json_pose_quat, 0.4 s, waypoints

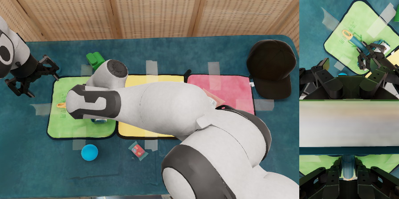R 537 275 27, -3 57 -82, -100 -5 0, 23. L 522 341 219, -8 -7 -99, 67 -74 0, 85. Camera 221 -15 841, 38 1 -92, 1 -100 -1
{"right": {"position": [0.537, 0.275, 0.027], "rotation": [0.205, -0.690, 0.660, 0.218], "gripper": 0.023}, "left": {"position": [0.522, 0.341, 0.219], "rotation": [0.019, 0.933, 0.357, -0.048], "gripper": 0.085}}

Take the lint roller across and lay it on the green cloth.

{"right": {"position": [0.540, 0.275, 0.025], "rotation": [0.207, -0.688, 0.662, 0.214], "gripper": 0.000}}
